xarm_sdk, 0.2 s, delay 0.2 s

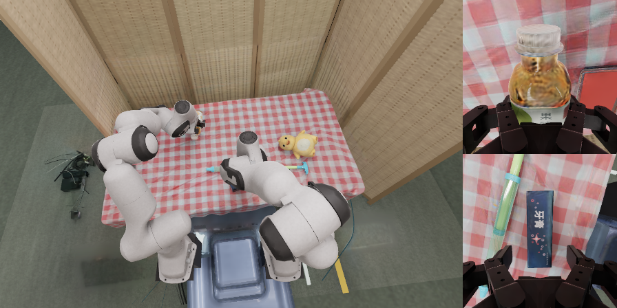R 323 -87 138, 0 1 -100, -95 -32 0, 68. L 660 186 71, 34 -3 -94, 9 100 0, 53. Camera -167 -38 1245, 48 1 -88, -1 -100 -2
right.set_servo_cartesian([322.8, -87.5, 137.7, 179.8, 0.4, -71.0])
right.set_gripper_position(679)
left.set_servo_cartesian([659.7, 185.6, 71.1, 179.8, 19.9, 174.7])
left.set_gripper_position(528)

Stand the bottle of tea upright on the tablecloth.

right.set_servo_cartesian([322.9, -87.3, 137.4, 179.8, 0.4, -71.0])
right.set_gripper_position(676)
left.set_servo_cartesian([658.2, 178.0, 89.5, 183.9, 17.5, 178.2])
left.set_gripper_position(132)
